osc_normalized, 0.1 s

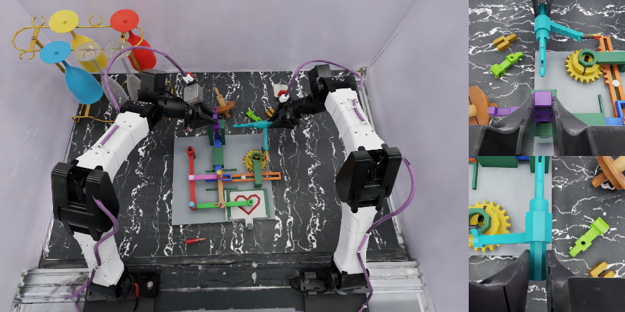R 466 -142 129, -1 86 -51, 100 3 3, 16. L 458 39 177, 3 -97 -24, -100 -3 0, 16. Camera 73 -3 839, 37 -2 -93, -2 -100 1

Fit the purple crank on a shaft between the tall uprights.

[0.000, 0.011, -0.003, 0.000, 0.000, 0.000, 1.00, 0.012, 0.000, -0.012, 0.005, -0.012, 0.005, 1.00]
